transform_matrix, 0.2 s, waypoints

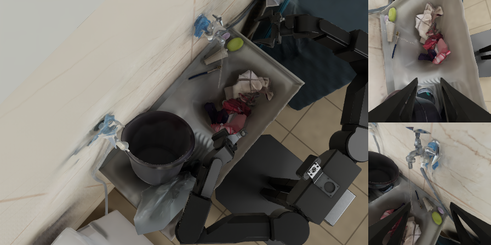R 562 -297 584, 75 49 -44, 60 -79 15, 81. L 389 61 379, 22 -49 -84, -92 17 -34, 46. Camera 414 296 1615, 12 -13 -99, -75 -66 -1
right matrix: 0.269 0.600 0.754 0.562 0.376 -0.786 0.491 -0.297 0.887 0.151 -0.436 0.584; gripper: 0.081
left matrix: -0.310 -0.924 0.222 0.389 -0.853 0.168 -0.494 0.061 0.420 -0.342 -0.841 0.379; gripper: 0.046

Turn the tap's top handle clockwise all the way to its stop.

right matrix: 0.238 0.608 0.757 0.558 0.361 -0.780 0.512 -0.278 0.902 0.151 -0.405 0.611; gripper: 0.082
left matrix: -0.308 -0.926 0.217 0.389 -0.855 0.170 -0.491 0.063 0.417 -0.337 -0.844 0.378
